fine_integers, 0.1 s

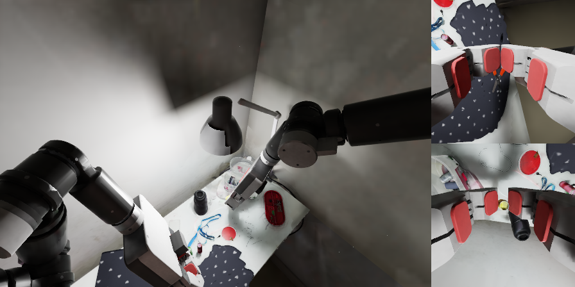R 432 -75 112, 10 26 -96, -81 58 7, 16. L 183 36 165, -17 -38 -91, -88 -36 31, 7. Base. Camera 77 -1 757, 69 -2 -72, -1 -100 1
43223,-7464,11231,-13267,25978,2709,1577,18291,3643,16512,22926,-14578,929,657,0,0,0

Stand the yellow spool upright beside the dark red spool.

42204,-6886,11064,-10985,27300,3136,1573,18291,3644,16511,22922,-14583,929,599,0,3,-1
